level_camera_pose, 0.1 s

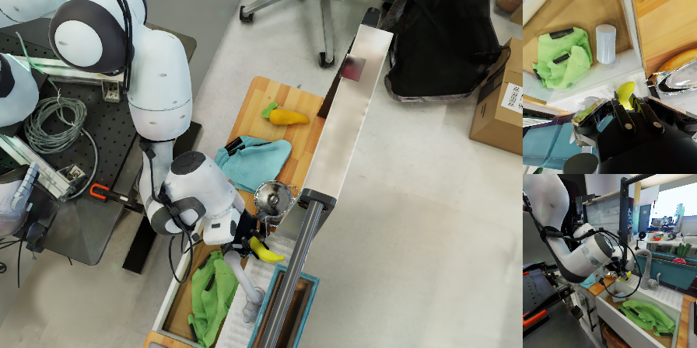R -1 1183 117, 41 81 -42, 73 -2 68, 25. Camera 1215, 0 97 25, 100 0 0
R500796279541581458573498568025

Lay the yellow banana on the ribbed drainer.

R500799278540582459574497568000
